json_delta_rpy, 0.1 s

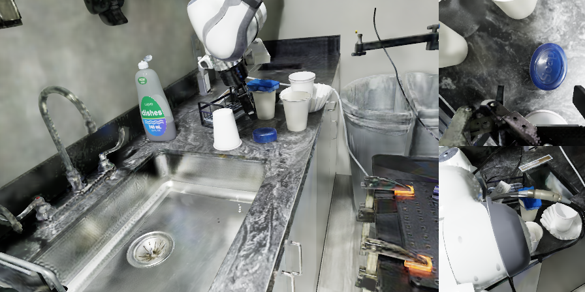R 529 -249 92, -20 -27 -94, -40 90 -17, 77. Camera 265 538 428, 39 -79 -47, -92 -37 -15

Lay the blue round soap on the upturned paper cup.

{"arm": {"position": {"x": -4.9, "y": -0.8, "z": -8.1}, "rotation": {"roll": 4.0, "pitch": -3.2, "yaw": -3.2}}}
